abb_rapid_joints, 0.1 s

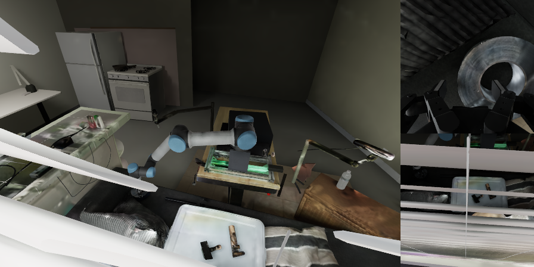R joints -262 7 43 -140 -93 -27, 235 -747 -243, -5 0 -100, -82 -58 4, 68. Camera 1152 -27 990, -82 -20 -53, -23 97 0
MoveAbsJ [-261.6,6.8,43.4,-139.6,-92.9,-26.8], vmax, fine, tool0;
g_MoveTo 67.9;

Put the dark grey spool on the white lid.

MoveAbsJ [-261.7,12.3,37.0,-138.5,-93.6,-26.9], vmax, fine, tool0;
g_MoveTo 68.0;
